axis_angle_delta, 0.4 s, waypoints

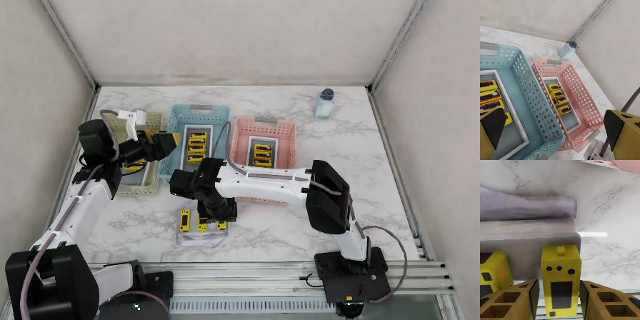R 147 57 81, -4 -6 -100, -6 -100 6, 36. L 340 171 238, 53 -82 -22, -59 -54 61, 82. Camera -118 41 856, 50 -7 -86, -11 -99 1

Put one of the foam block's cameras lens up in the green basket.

right position: 0.2 -0.2 4.6; rotation: 0.92 -0.39 0.00 7.0; gripper: 3.5
left rotation: 0.02 -1.00 0.01 0.1; gripper: 8.2
